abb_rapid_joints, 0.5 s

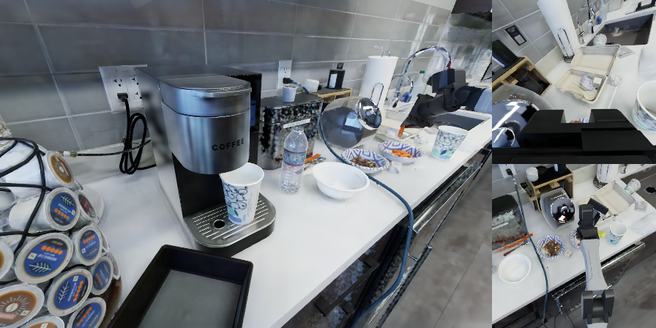R joints -26 141 140 -28 16 30, 587 -312 117, 64 -61 -46, -76 -56 -32, 9. Camera 279 623 380, 72 -49 -49, -56 -83 2
MoveAbsJ [-25.8,140.6,140.0,-28.0,15.7,29.5], vmax, fine, tool0;
g_MoveTo 9.4;

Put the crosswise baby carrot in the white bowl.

MoveAbsJ [-25.0,140.0,139.1,-28.3,15.5,29.7], vmax, fine, tool0;
g_MoveTo 6.0;
